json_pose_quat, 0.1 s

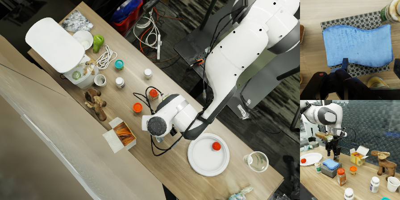R 554 76 108, -23 1 -97, -5 100 2, 66. Camera 677 96 1165, -12 -15 -98, -78 62 0
{"arm": {"position": [0.554, 0.076, 0.108], "rotation": [0.113, 0.025, -0.993, -0.009], "gripper": 0.066}}

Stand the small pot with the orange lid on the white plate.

{"arm": {"position": [0.574, 0.040, 0.107], "rotation": [0.139, 0.016, -0.990, -0.004]}}
